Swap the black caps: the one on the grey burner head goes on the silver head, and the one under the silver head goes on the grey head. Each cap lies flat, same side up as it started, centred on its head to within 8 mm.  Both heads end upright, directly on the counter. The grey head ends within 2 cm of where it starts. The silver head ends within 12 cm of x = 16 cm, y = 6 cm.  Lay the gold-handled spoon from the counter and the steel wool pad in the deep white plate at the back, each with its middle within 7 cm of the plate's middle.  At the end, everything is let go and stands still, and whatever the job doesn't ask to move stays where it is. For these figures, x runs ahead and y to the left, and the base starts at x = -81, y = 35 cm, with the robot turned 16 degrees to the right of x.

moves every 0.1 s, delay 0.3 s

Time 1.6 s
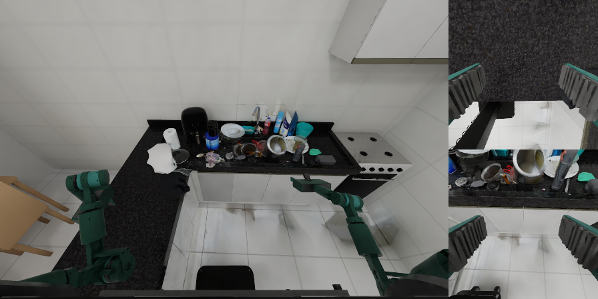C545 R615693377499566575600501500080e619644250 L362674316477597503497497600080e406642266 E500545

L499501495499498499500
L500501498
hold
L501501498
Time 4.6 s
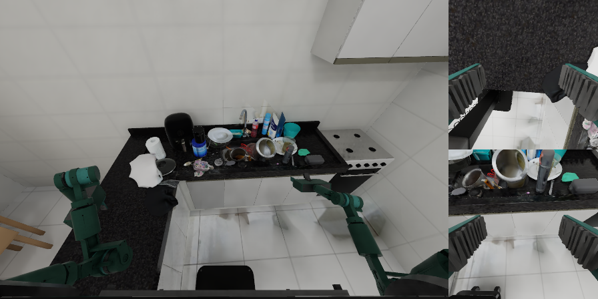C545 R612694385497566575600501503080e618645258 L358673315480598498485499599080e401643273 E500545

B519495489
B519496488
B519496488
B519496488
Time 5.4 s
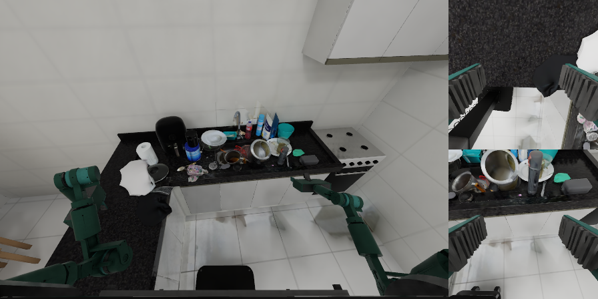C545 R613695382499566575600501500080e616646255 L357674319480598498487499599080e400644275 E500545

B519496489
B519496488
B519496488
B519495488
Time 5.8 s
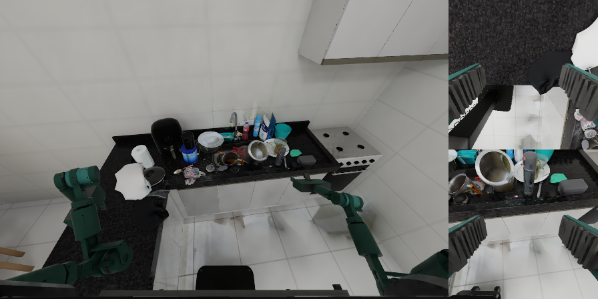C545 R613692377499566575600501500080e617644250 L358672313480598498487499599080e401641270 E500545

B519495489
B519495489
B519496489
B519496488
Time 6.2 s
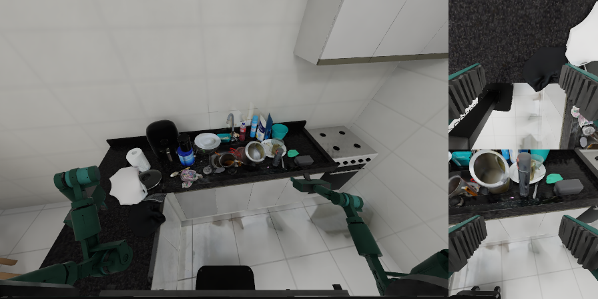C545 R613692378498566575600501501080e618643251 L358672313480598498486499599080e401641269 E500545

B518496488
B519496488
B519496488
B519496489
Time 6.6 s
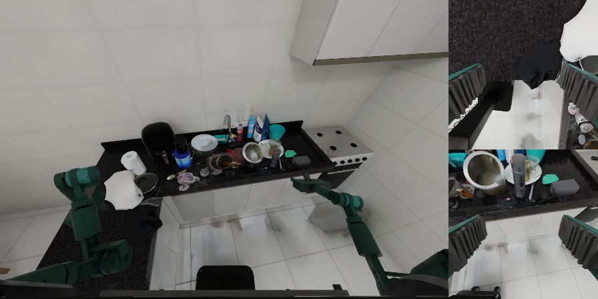C545 R611692379499566575600501501080e616644252 L356672315480598498487499599080e399641271 E500545

B519496489
B519496489
B519496489
B519496488
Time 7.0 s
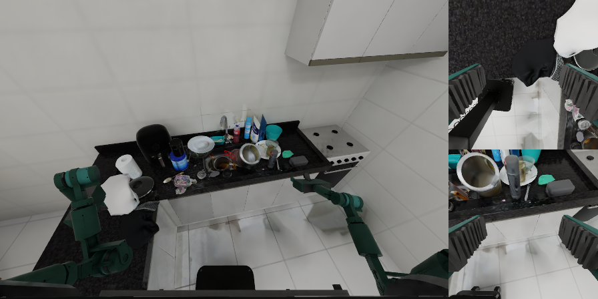C544 R620689377499566575600501501080e624641250 L365669312480598498486499599080e407639268 E500545

B519496488
B519496488
B519496488
B519496489
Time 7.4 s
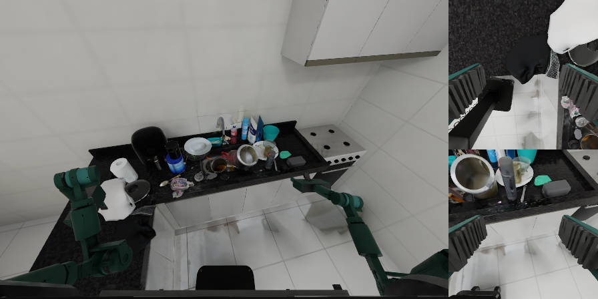C545 R615693380498566575600501502080e621644253 L361672311480598498485499599080e404642269 E500545

B519496489
B519496489
B519496488
B519496488
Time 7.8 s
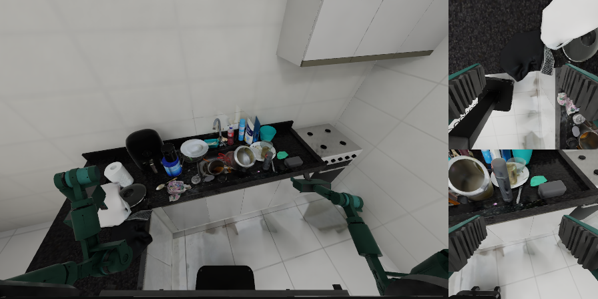C545 R616694379498566575600501501080e621646251 L361674312480598498486499599080e404643269 E500545

B519496488
B519496488
B519495489
B519495489
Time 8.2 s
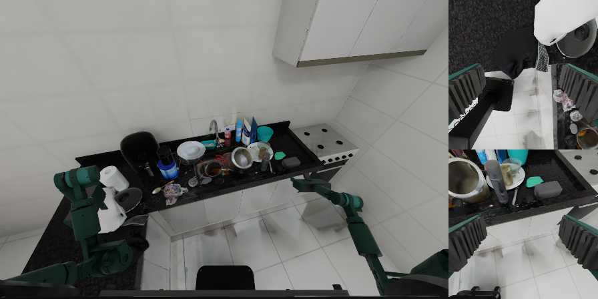C545 R608693380499566575600501501080e613644253 L353672314480598498486499599080e396642271 E500545

B519496489
B519496488
B519496488
B519496488
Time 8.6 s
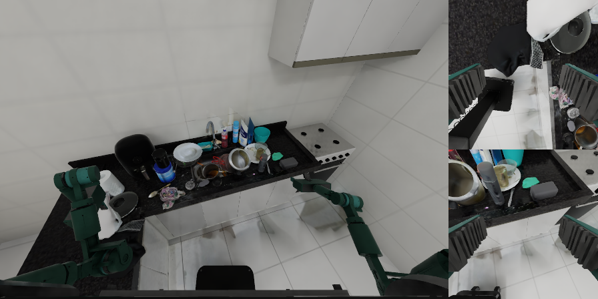C545 R613692378499566575600501501080e618644251 L358672312480598498486499599080e401641269 E500545

B519496488
B519496489
B519496489
B519496489
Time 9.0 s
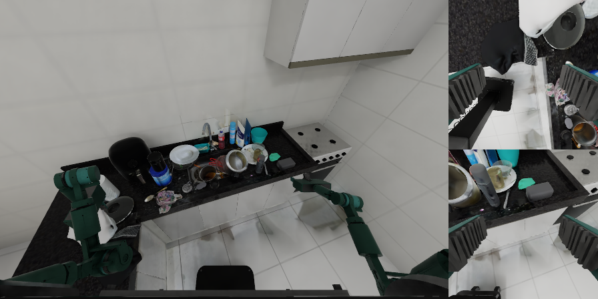C545 R611694375500566575600501499080e614645248 L355673313480598498488499599080e397643269 E500545

B519496488
B519496488
B519496488
B519496488
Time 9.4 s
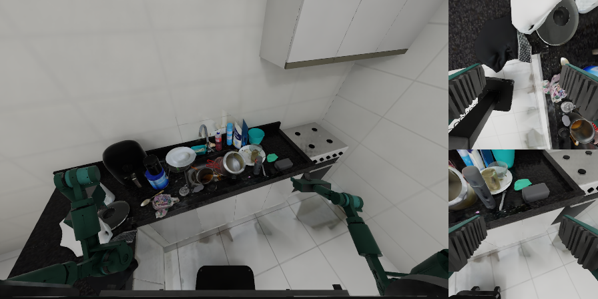C546 R616691377499566575600501500080e620642250 L361671313480598498487499599080e403640269 E500545

B519496489
B519496489
B519496489
B519496488
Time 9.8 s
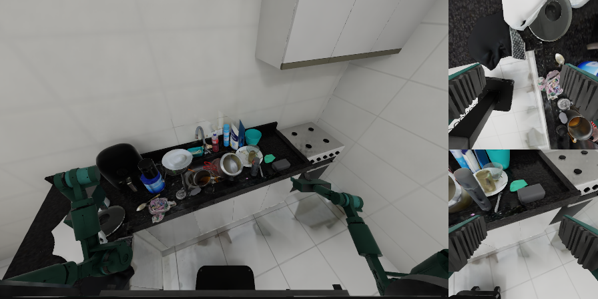C545 R615699375499566575600501500080e618650248 L359678312480598498487499599080e401648268 E500545

B519496488
B519496488
B519496489
B519496489
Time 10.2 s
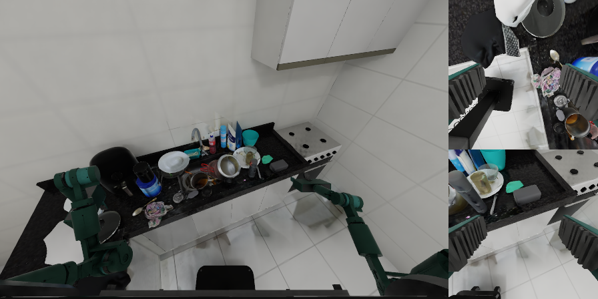C545 R614692379500566575600501499080e617643252 L358671317480598498488499599080e401641273 E500545

B519496489
B519496489
B519496488
B519496488
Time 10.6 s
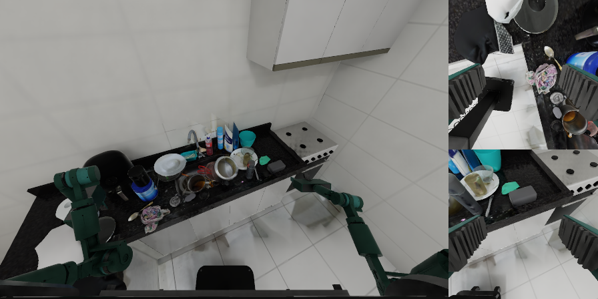C546 R615692376499566575600501501080e619643249 L360671311480598498486499599080e403641268 E500545

B519496488
B519496488
B519496489
B519496489
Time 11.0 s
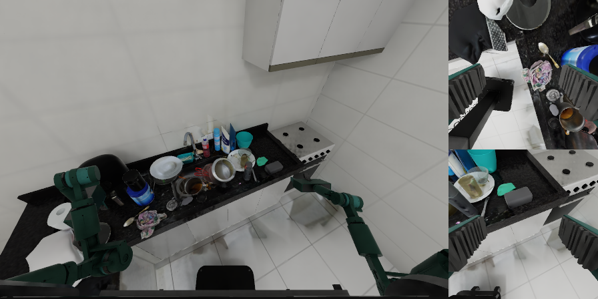C546 R611691381498566575600501502080e617642254 L357670313480598498485499599080e401640270 E500545

B519496489
B519497488
B519497488
B519497488
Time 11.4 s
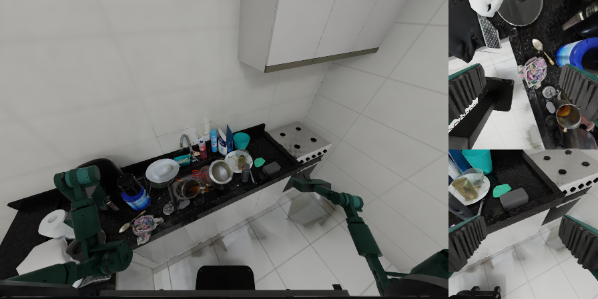C546 R620698377499566575600501500080e623649250 L365678313480598498487499599080e407647270 E500545

B519496489
B519496489
B519496489
B519496488
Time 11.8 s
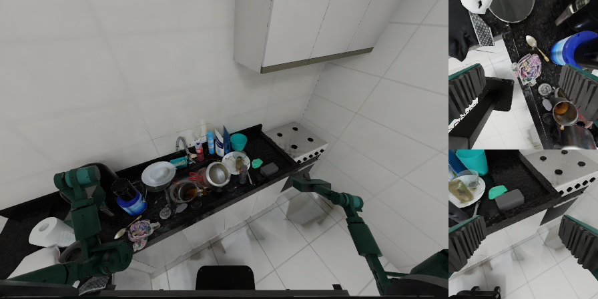C545 R613695380499566575600501500080e616647252 L357675317480598498487499599080e400644273 E500545

B519496488
B519496488
B519496488
B519496489
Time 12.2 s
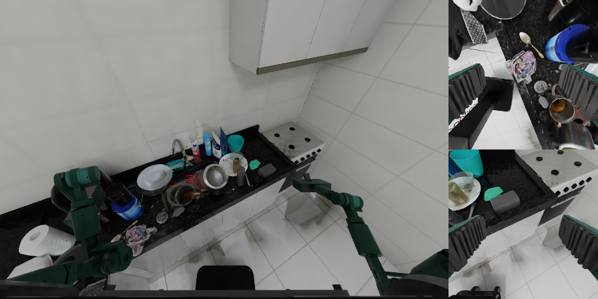C545 R611692381498566575600501501080e615643254 L356671315480598498486499599080e399641272 E500545

B519496489
B519496489
B519497488
B520497488
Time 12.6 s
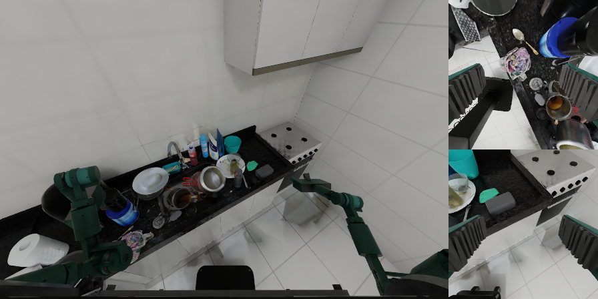C546 R614694377499566575600501500080e617645250 L358673313480598498487499599080e401643269 E500545

B520497488
B520496488
B519496489
B519496489
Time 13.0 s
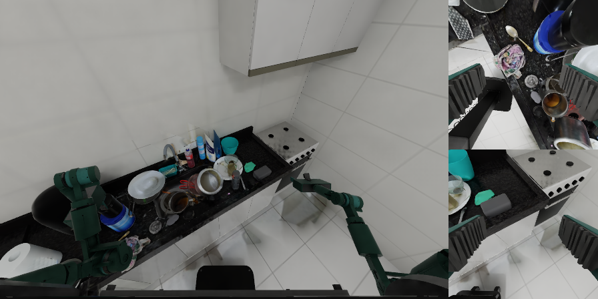C545 R616692383497566575600501502080e622643256 L362672313480598498485499599080e406641271 E500545

B519496489
B519496489
B519496488
B519496488
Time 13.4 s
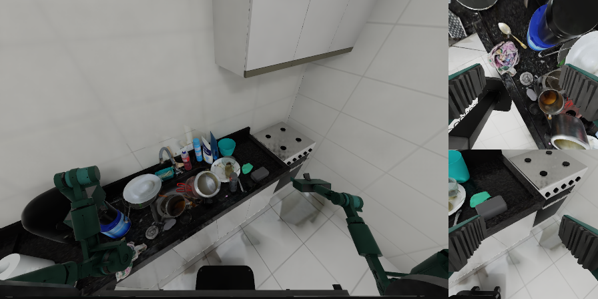C545 R614693378499566575600501500080e617644251 L358672315480598498487499599080e401642271 E500545

B519497488
B519497488
B514498492
B510498495
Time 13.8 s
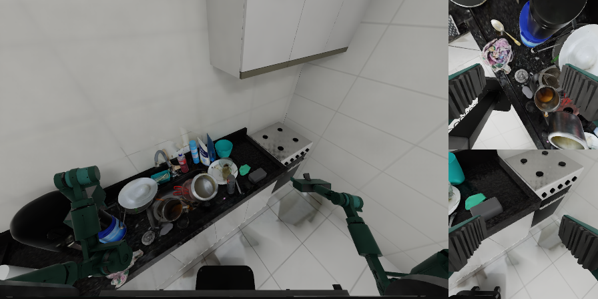C546 R613692376499566575600501500080e617643249 L358671312480598498487499599080e401641268 E500545

B505499498
hold
hold
hold
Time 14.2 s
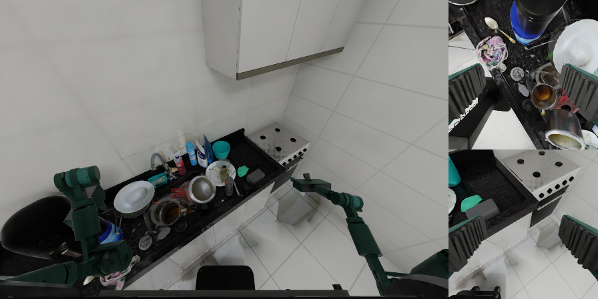C545 R612690377498566575600501502080e618641250 L358669309480598498485499599080e401639266 E500545

E672557
E672557
E626520
E556501
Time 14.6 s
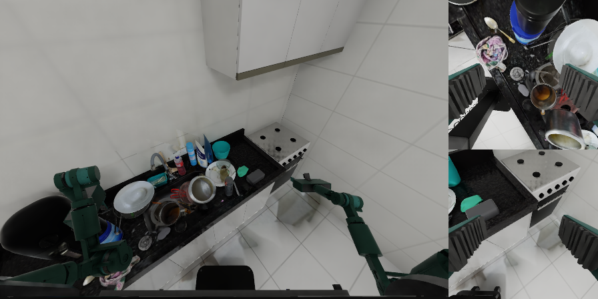C545 R612690377498566575600501502080e618641250 L358669309480598498485499599080e401639266 E509548

E512500
hold
hold
R500507500e500507500 L500507500e500507500
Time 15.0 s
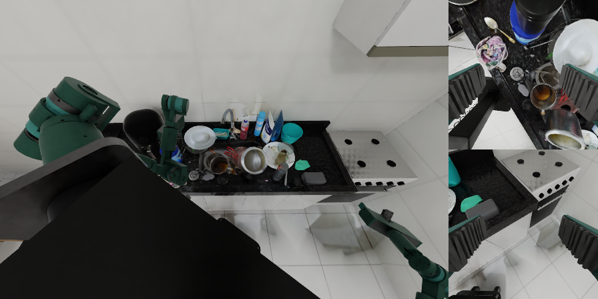C556 R677688289541566563584501445080e610640181 L429667376482598510544499590080e441637317 E534556

R500514500e500514500 L500514500e500514500
R500518500e500518500 L500517500e500518500
R500518500e500518500 L500518500e500518500
R500518500e500518500 L500518500e500518500
R500518500e500518500 L500518500e500518500
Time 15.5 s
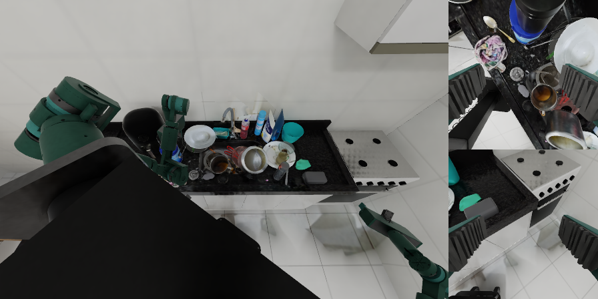C556 R679688286541566563583501445080e611639179 L431668375482598510544499590080e442637315 E534556

R500518500e500517500 L500518500e500518500
R500518500e500517500 L500517500e500517500
R500517500e500517500 L500517500e500517500
R500517500e500518500 L500518500e500518500
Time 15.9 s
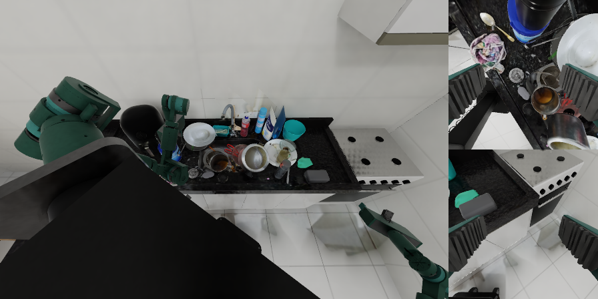C556 R677688290541566563584501445080e610639182 L429667378482598510544499590080e441637318 E534556

R500518500e500518500 L500518500e500518500
R500518500e500518500 L500518500e500518500
R500517500e500518500 L500517500e500518500
R500517500e500518500 L500517500e500518500
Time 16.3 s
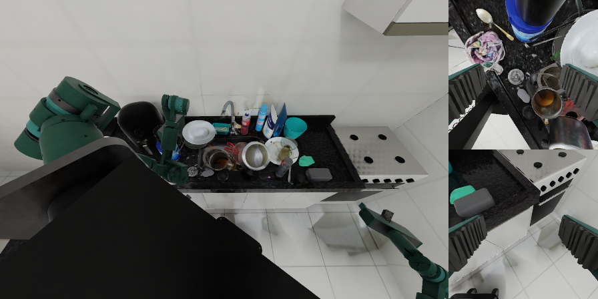C556 R678691286541566563583501445080e610642179 L430670375482598510544499590080e441640315 E534556

R500518500e500517500 L500518500e500518499
R500518500e500517500 L500518500e500517499
R500517500e500518500 L500518500e500518500
R500518500e500518500 L500518500e500518500
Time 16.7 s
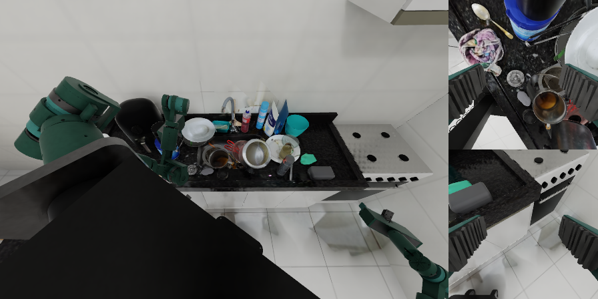C556 R679688289541566563583501445080e611640181 L431668377482598509544499590080e442638317 E534556

R500518500e500518500 L500518500e500518500
R500517500e500518500 L500517500e500518500
R500518500e500518500 L500518500e500518500
R500518500e500517500 L500518500e500518499
